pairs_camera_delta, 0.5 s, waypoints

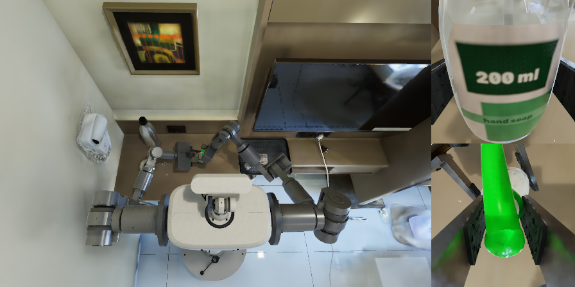R -63 68 1410, -34 33 88, 43 -78 46, 28. L -84 90 1479, 86 11 50, 6 95 -31, 66. Camera 1461, 2 -45 -89

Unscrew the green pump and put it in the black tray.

R: position x=+2 y=-3 z=+1 rotation rx=+21.7 ry=-20.2 rz=-54.3 grip=-11 | L: position x=+0 y=-7 z=-3 rotation rx=+0.3 ry=+0.2 rz=-0.6 grip=-34
